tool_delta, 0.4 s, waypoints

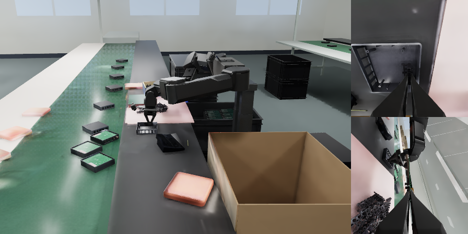R -31 494 1873, -53 -2 -85, -13 -99 10, 2. L -141 619 1603, -5 100 0, -5 0 100, 6. Camera 650, 0 34 94, 100 0 0

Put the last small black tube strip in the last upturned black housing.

R500500500499500502498 L504498510500501499494
